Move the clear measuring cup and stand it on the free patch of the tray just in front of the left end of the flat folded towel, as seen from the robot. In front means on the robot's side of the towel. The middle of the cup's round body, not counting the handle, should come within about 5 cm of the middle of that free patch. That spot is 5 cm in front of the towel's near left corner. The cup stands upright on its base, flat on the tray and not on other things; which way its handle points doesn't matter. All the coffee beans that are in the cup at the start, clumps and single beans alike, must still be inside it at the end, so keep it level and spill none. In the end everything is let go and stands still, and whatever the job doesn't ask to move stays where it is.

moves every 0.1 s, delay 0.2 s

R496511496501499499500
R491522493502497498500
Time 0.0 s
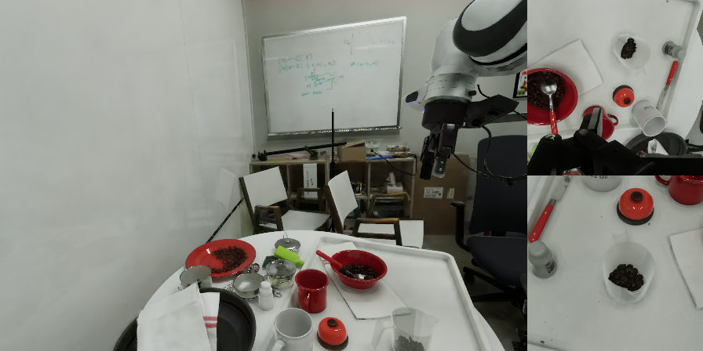C513 R588542384473593476470469410084e678439314

R486534490504496496489
R481542488505494495489
R481543488505494495492
R482544490506494495494
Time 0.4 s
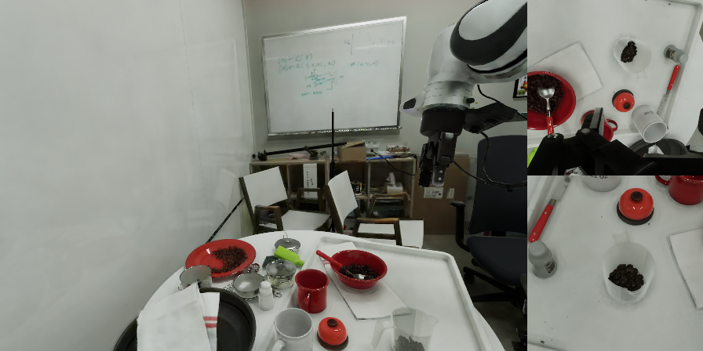C513 R585549381477595477472471409072e674439316

R482545491506494496494
R484542492505495497493
R484543492505495497494
R483544492505494497493
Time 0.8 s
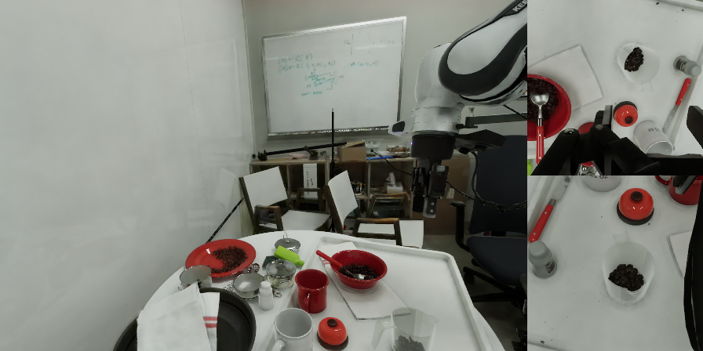C513 R581562378484597480476477406066e665438319

R484542492505494497495
R484544492505494497493
R485546493505494497493
R486544494504495497495
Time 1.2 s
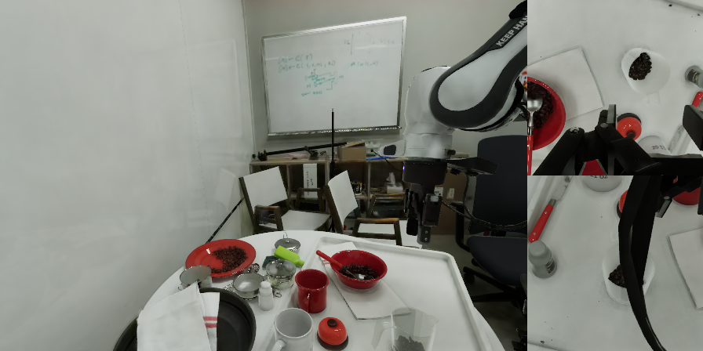C513 R577575375490598484480482404058e654439323

R488545495504495497493
R488543497504495497493
R488538499504495498495
R488533500504495498500
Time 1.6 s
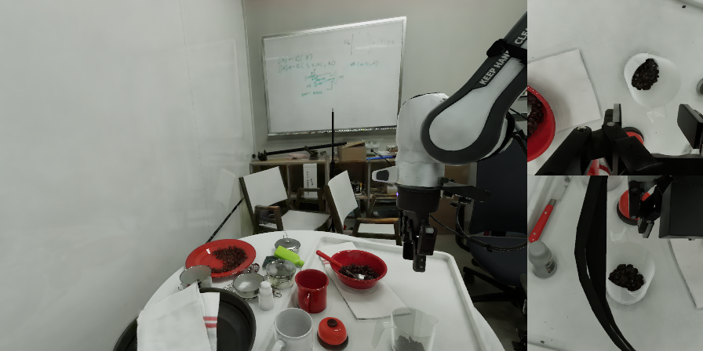C513 R575588372495599487483487402045e643442326

R489527502503496499496
R490521503503497500495
R491517503502497500495
R492514503502497501500
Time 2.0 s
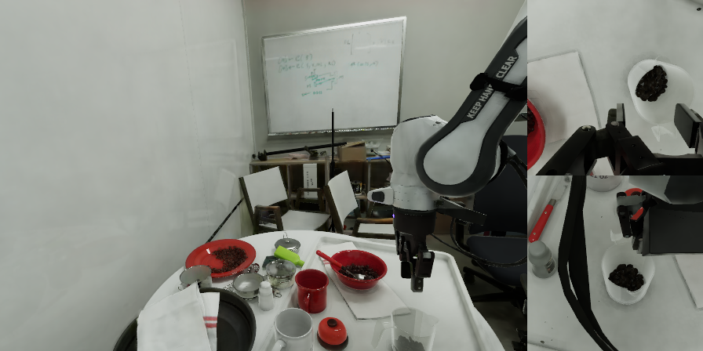C513 R574597371499600490487490401042e634445327

R492512503502498501500
R492511502
R492510502502498501500
R492510502
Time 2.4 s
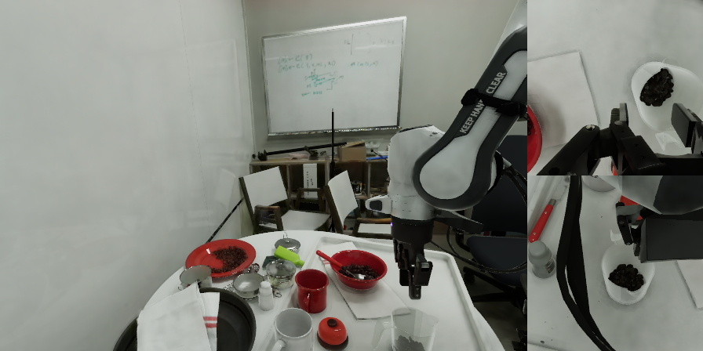C513 R574600371500600491488492401041e630447328

R492507502
R492505502
R493502502
R493501502
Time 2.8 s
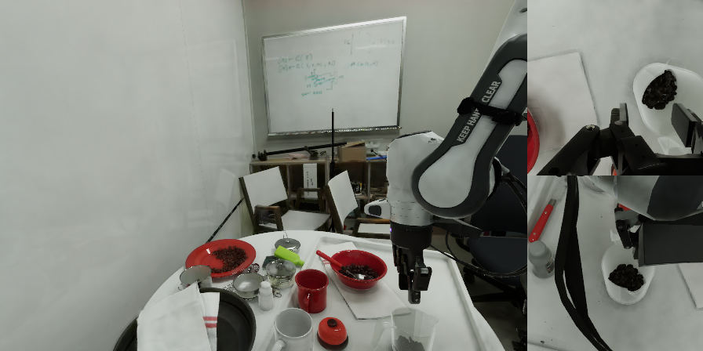C513 R574603371501600492489492401041e627448329

R493500501
R493500501
R494501501
R496501501
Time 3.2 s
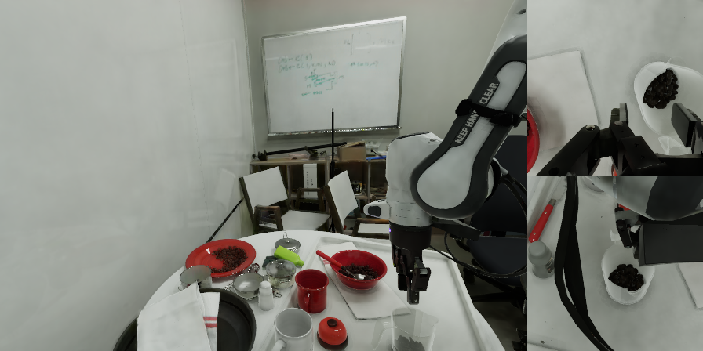C513 R573603372500600493489493401041e627448329

R498501501
hold
hold
hold
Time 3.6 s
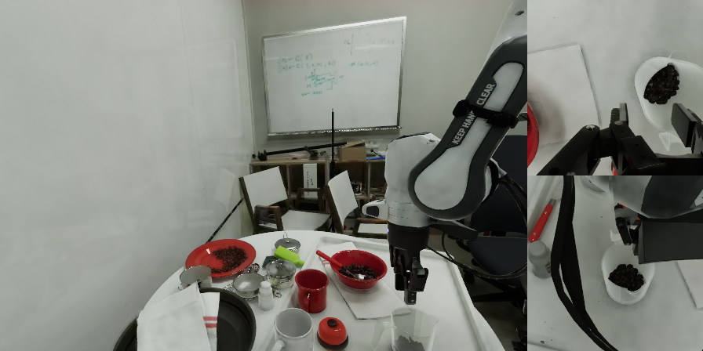C513 R572603372499600493490493401041e626448329

hold
R500511499
R500519499
R501526499
R501523501
R501521503
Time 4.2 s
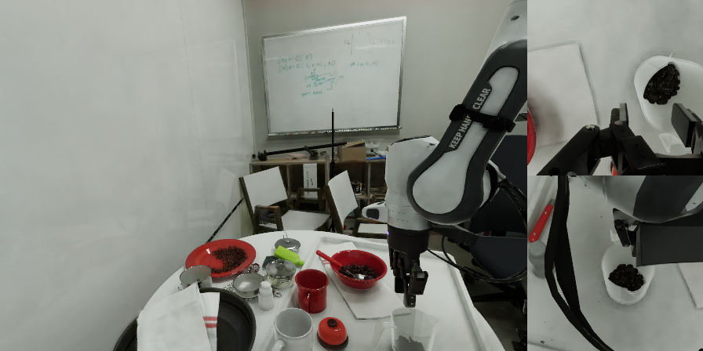C513 R572606371499600493490493401041e624450330

R500517504
R500514504
R500512503
R500511502
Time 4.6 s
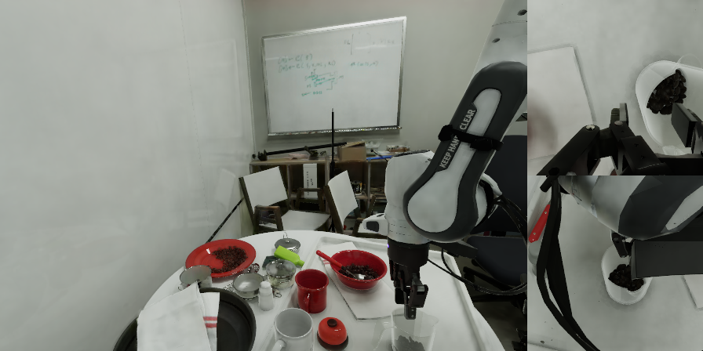C513 R572612371499600493490493401041e619453331

R500507502
R500507502
R500507502
R500507502
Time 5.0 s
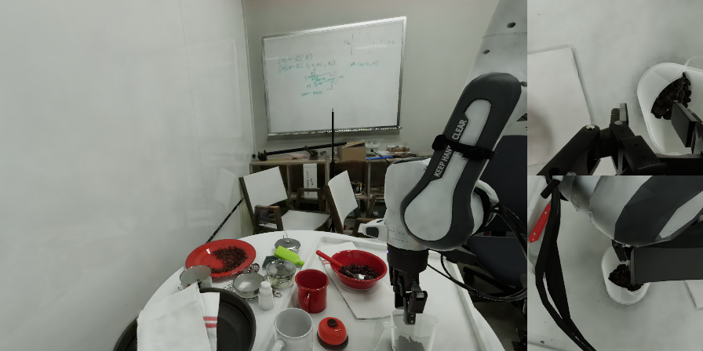C513 R572615371500600493490493401041e617455333

R501505502499500500460
R501503503499500500460
R500501503499500500462
R500500502499500500472
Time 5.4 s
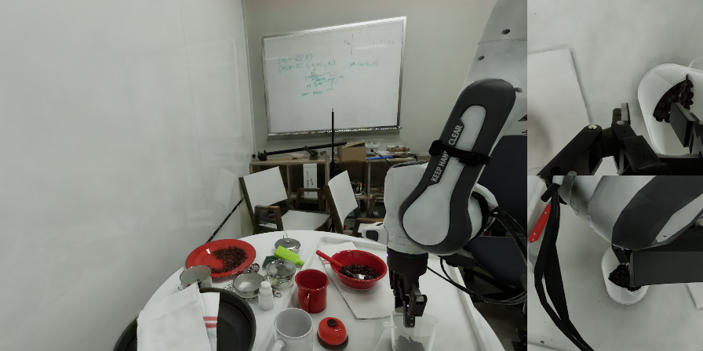C513 R572617370500600493490493401029e616456333

R500499502499500500481
R501499501499500500491
hold
hold
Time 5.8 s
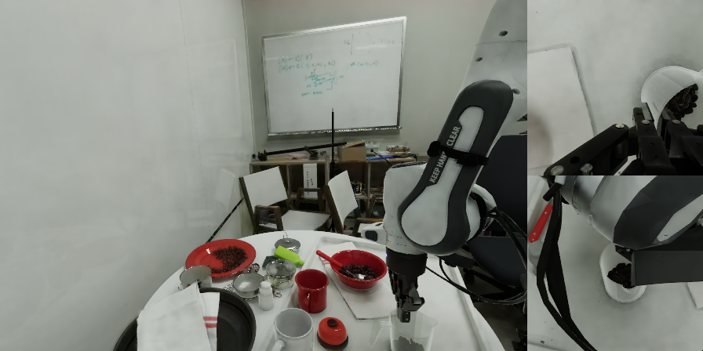C513 R571617371500600493490493401004e615456334

hold
hold
hold
hold
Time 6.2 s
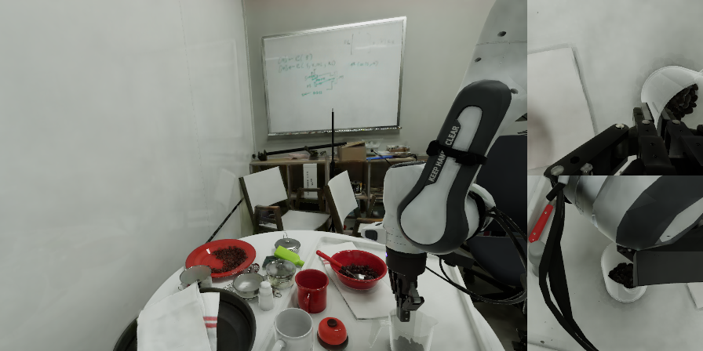C513 R572617371499600493490493401004e616456334

hold
hold
hold
hold
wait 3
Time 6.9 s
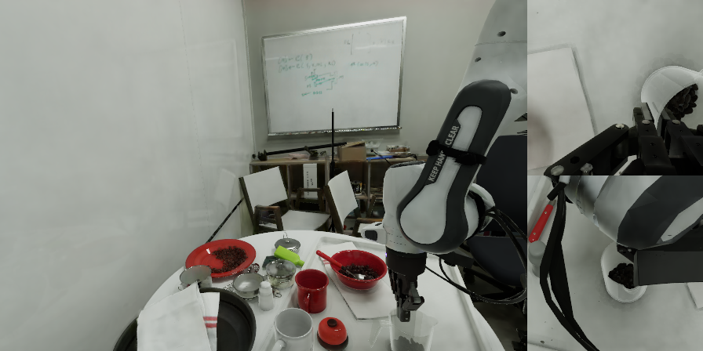C513 R572617371500600493490493401004e616456334

R501493500
R501487500
R504473503
R506460506
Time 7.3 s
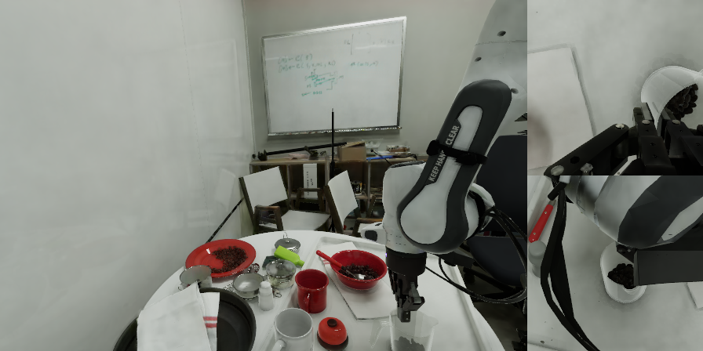C513 R572617371500600492492492401004e617455334

R506464504
R505473500502503501497
R504484495501502501497
R503493494
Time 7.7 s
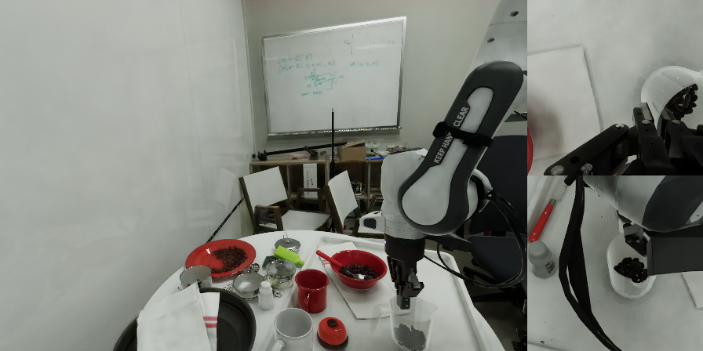C513 R572608374500600492492492401004e621452333

R503496495
R502497497
R501496498
R500496499
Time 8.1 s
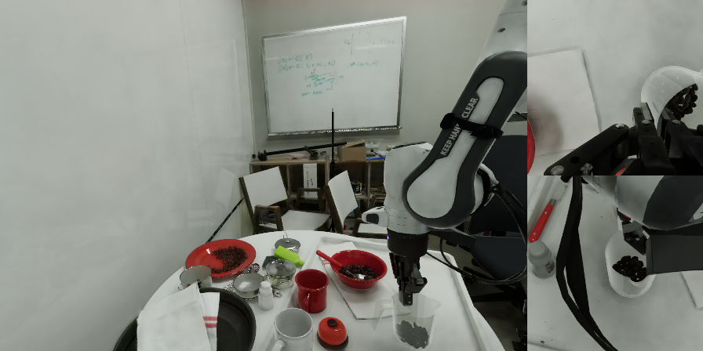C513 R573608372500600491491491401004e623451331

R499497501
R499498502
R500500502
R500501502
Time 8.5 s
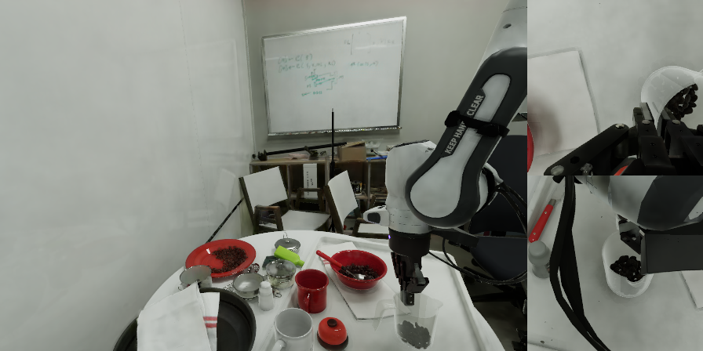C513 R573606372500600492490492401004e624450330

R499501501
R499501501
R499501501
hold
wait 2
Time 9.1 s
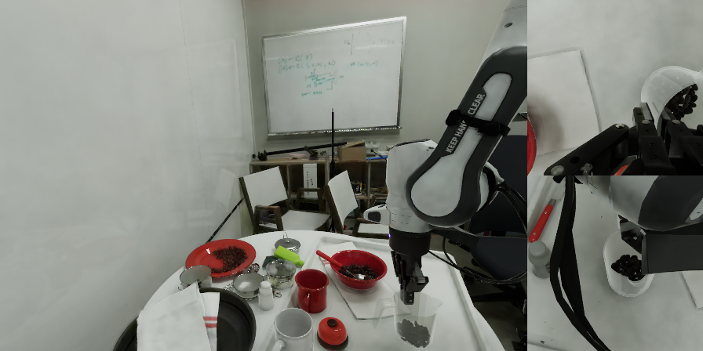C513 R573606372500600492490492401004e624450330

hold
R509500508
R518498516
R529497525
R537496532
R540494535
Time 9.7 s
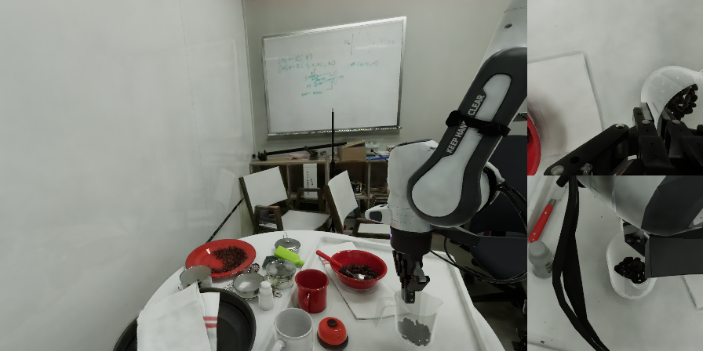C513 R576607375500600493489493401004e625450331

R530494525
R529495523
R530496523
R534497527
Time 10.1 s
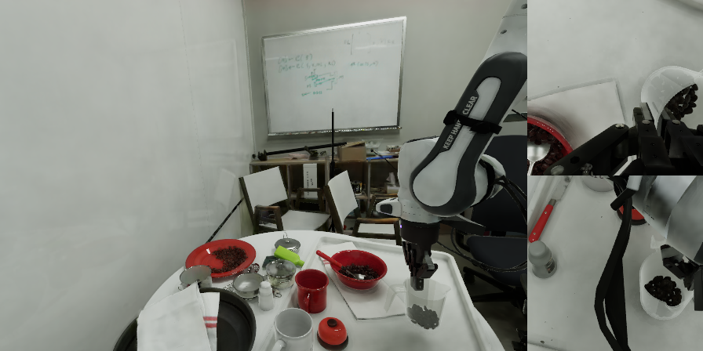C513 R587606384500600493488493401004e628449335

R527497522
R526503521
R523508518
R522512517
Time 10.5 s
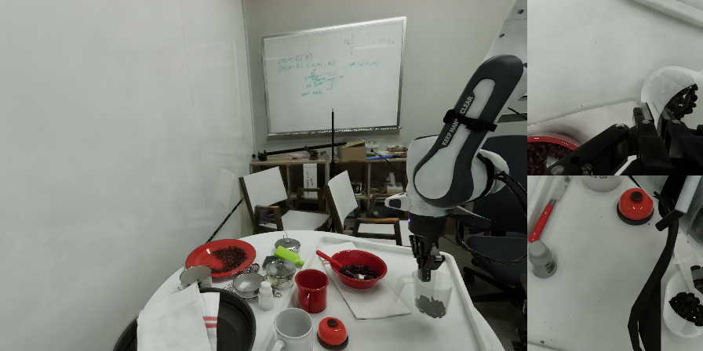C513 R595606391500600493488493401004e630449337

R516512514
R509517510
R502519506
R498521504
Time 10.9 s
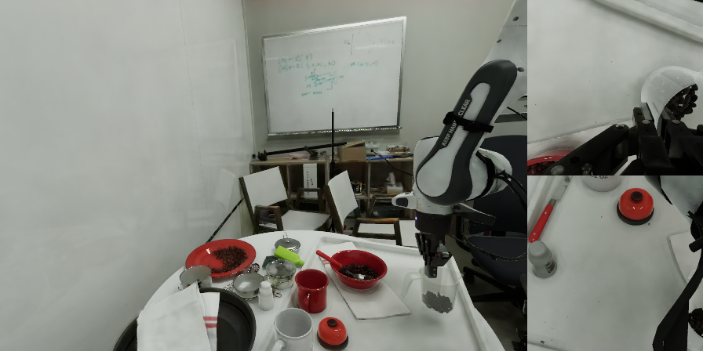C513 R601608395501600493490493401004e630450340

R497520505
R497519506
R496516507
R496515507
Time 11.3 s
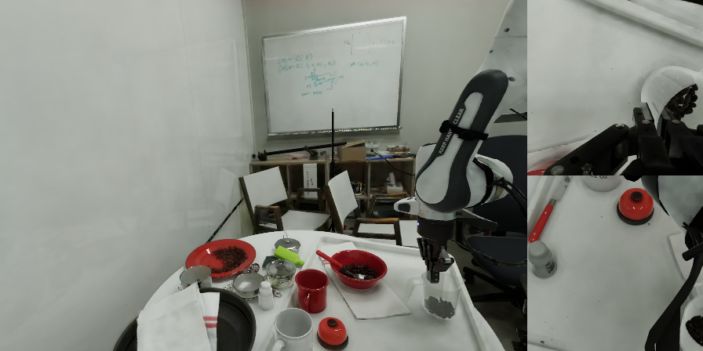C513 R602612394501600493490493401004e628452342

R496515507
R496515506
R496513506
R496510506
